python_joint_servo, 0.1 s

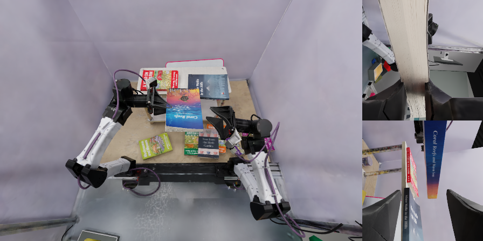R joints 7 34 41 19 -77 -60, 156 -127 410, 11 99 9, 7 -9 99, 64. L joints -23 65 73 -16 65 -84, 176 50 437, 4 -100 -8, 4 -7 100, 23. Camera -176 -3 952, 49 1 -87, 0 -100 -1
right.servo_j([0.119, 0.586, 0.718, 0.334, -1.342, -1.041])
right.gripper.move(0.064)
left.servo_j([-0.396, 1.132, 1.273, -0.281, 1.130, -1.469])
left.gripper.move(0.023)

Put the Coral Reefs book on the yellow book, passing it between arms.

left.servo_j([-0.395, 1.151, 1.262, -0.329, 1.158, -1.457])
left.gripper.move(0.000)
